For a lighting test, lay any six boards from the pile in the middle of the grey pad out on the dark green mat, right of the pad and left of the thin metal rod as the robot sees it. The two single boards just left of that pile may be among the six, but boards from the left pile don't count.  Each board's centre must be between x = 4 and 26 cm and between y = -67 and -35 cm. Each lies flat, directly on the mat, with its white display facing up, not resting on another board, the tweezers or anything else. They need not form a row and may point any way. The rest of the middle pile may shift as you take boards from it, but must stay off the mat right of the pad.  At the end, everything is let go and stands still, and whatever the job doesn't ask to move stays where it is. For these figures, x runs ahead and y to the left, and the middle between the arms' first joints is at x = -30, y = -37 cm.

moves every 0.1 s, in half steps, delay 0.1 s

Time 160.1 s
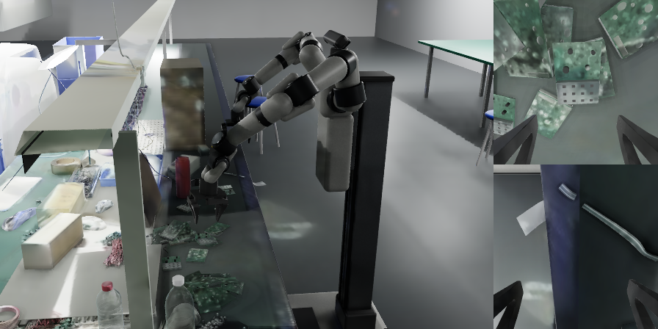C520 R490677796501600498401501487090e560574813 L469690631492600498590508542069e539583628

L505518494
L500514498
L500514500
L500514500
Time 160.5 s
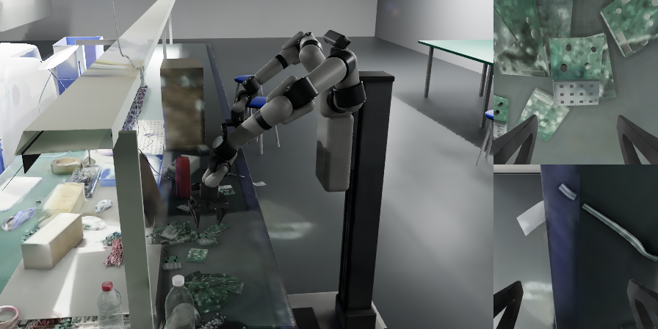C520 R490677796501600498401501487090e560574813 L469693630493600497590508544069e539585628

L500514498500498502500
L500510500
L500506502
hold
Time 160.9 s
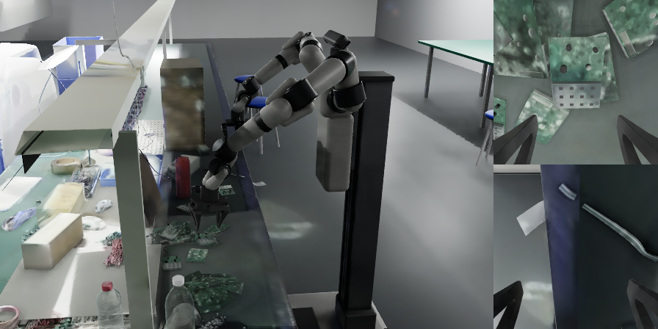C520 R490677796501600498401501487090e560574813 L470695629492600497589508544069e539586628

hold
hold
L498522502500500504500
L498544502499500506500
L502550502
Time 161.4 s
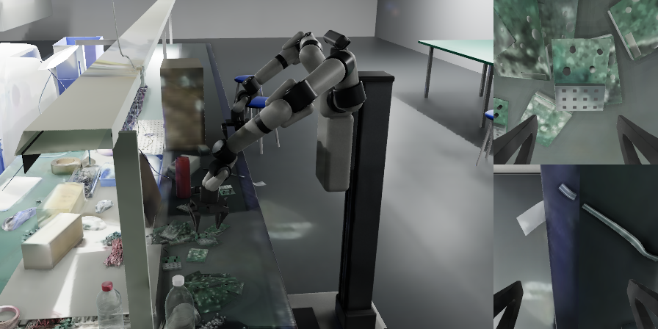C520 R490677796501600498401501487090e560574813 L469698629489599496589511545069e538588628

L502544502
L494528499
L494520501
L498516502
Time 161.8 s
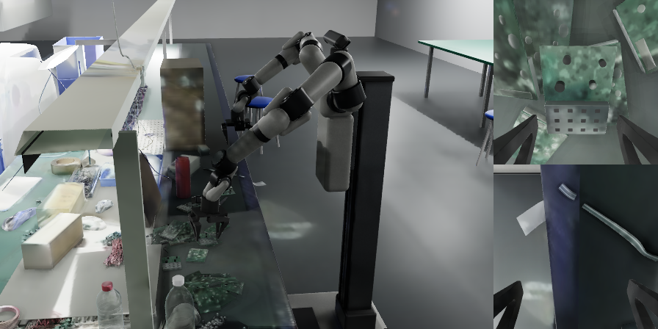C520 R490677796501600498401501487090e560574813 L469705629490599497589510545069e536593628

L498514502
L498508500498502502478
L498502500498502502478
L500500500500502500490
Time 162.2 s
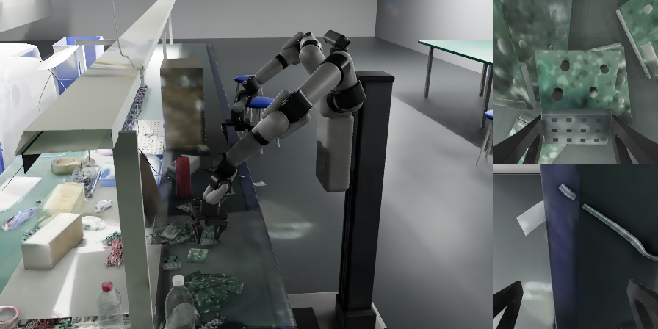C520 R490677796501600498401501487090e560574813 L468706629489599496589511545054e536595629

L500500500500502500493
L500500500500500500493
L500500500500500500493
L510486501
L520472502
L518452516
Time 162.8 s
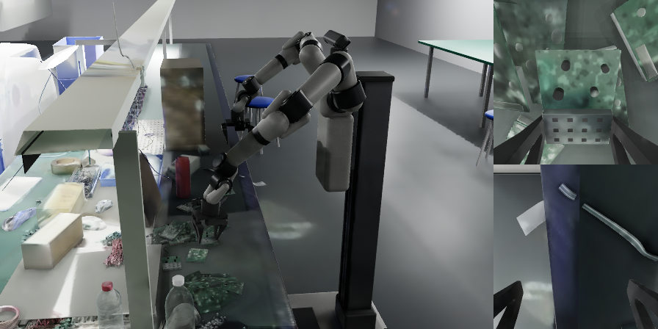C520 R490677796501600498401501487090e560574813 L471706631491600498590509543054e537593628

L504428521
L491426543
L489434557
L496464538
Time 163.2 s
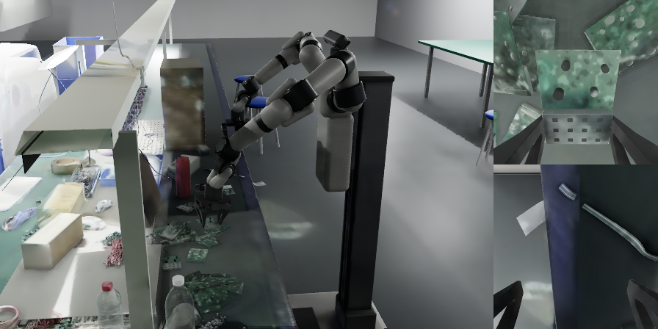C520 R490677796501600498401501487090e560574813 L471693638490599497589510545054e539586628

L496486516
hold
L501498494
L500498496
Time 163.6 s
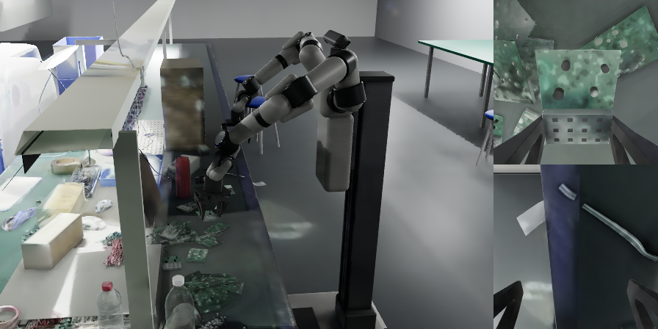C520 R490677796501600498401501487090e560574813 L471691641490599497589510544054e539584629

L502498496
L500498496
hold
hold
hold
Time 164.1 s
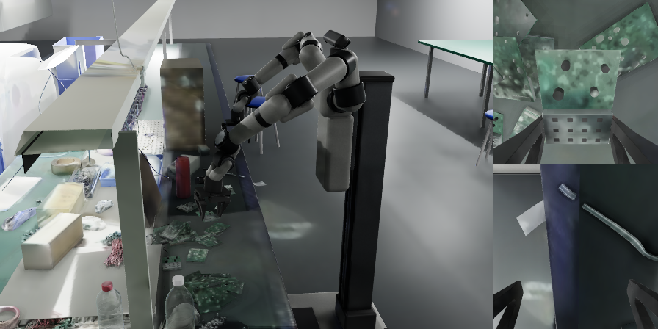C520 R490677796501600498401501487090e560574813 L471691640490599497589511544054e538584629

L497502522498508500490
L495504542498516498490
L490506567500526498490
L489506581502532496490
L492506572502528496490
